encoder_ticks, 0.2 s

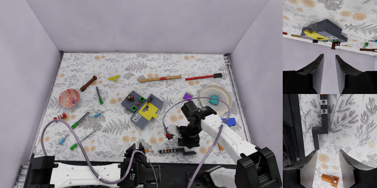R joints 23 85 52 -66 -19 -73, 164 -208 69, -26 24 -94, 97 11 -24, 41. L joints -88 86 61 -56 -30 84, 128 32 135, 51 -10 -85, -13 97 -19, 23. Camera -5 10 909, 46 2 -89, 2 -100 0
2310,3017,2644,1295,1828,1219,41,1048,3031,2737,1412,1708,3005,23

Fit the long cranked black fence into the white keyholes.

2293,2995,2615,1247,1822,1187,41,1011,3056,2742,1371,1634,3000,23
